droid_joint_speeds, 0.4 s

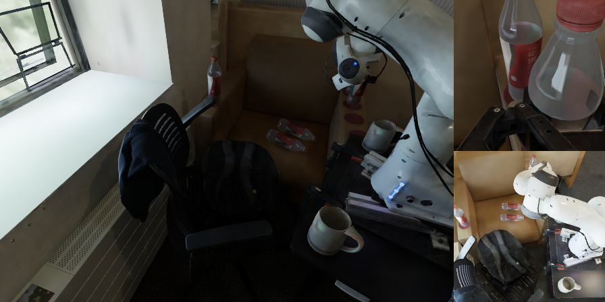R joints 0 65 -59 -114 -141 167 30, 253 -608 70, -5 -90 -43, -100 5 1, 62. Camera 119 683 588, 43 -63 -65, -82 -57 1

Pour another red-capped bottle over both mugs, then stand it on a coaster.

[0.00, 0.04, 0.01, 0.02, 0.01, -0.01, 0.02, 0.75]
